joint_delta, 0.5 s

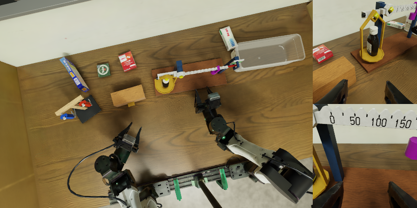R joints 34 103 33 58 31 7, 411 -87 145, 98 3 -19, 2 -100 -3, 48. L joints 22 68 24 20 59 21, 320 229 195, 77 -60 -22, -62 -79 0, 36. Camera 330 135 935, 9 -1 -100, -22 -97 -1

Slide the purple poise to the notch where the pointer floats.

R406471466536444476493 L500500500500500500501
